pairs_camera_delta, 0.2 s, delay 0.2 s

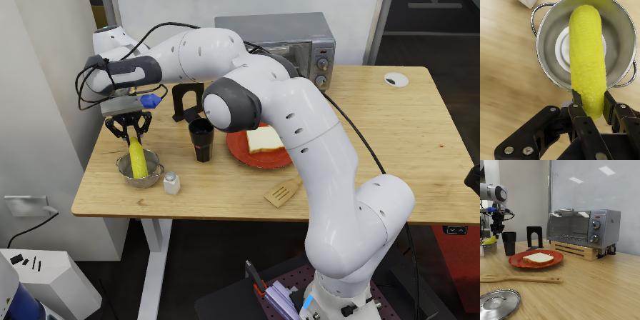R -319 -53 1252, 7 83 56, -96 20 -19, 27. Camera 969, 0 -68 -73

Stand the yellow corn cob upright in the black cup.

position x=-2 y=-30 z=-20 rotation rx=-0.1 ry=+0.1 rz=-0.1 grip=-27
